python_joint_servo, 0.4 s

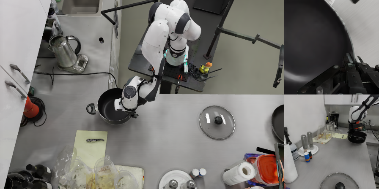R joints -11 25 -2 -118 -6 144 12, 580 -133 125, -1 -5 -100, 33 94 -5, 4. Camera 1078 138 1518, -43 -16 -89, -35 94 0
arm.servo_j([-0.185, 0.430, -0.034, -2.063, -0.097, 2.513, 0.202])
arm.gripper.move(0.004)

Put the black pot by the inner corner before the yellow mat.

arm.servo_j([-0.240, 0.539, -0.067, -1.880, -0.072, 2.424, 0.187])
arm.gripper.move(0.000)
